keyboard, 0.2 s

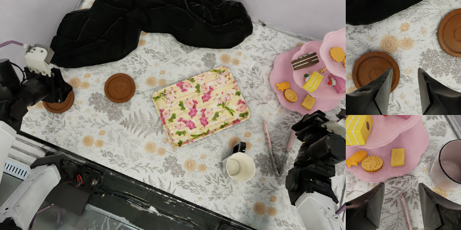R 420 642 118, 57 35 74, 79 0 -61, 49. L -341 652 234, 24 70 68, 96 -6 -27, 36. Camera 765, 0 98 21, 100 0 0

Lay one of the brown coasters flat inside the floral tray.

L> a6 f8 s10 k2 e1 j2 x1
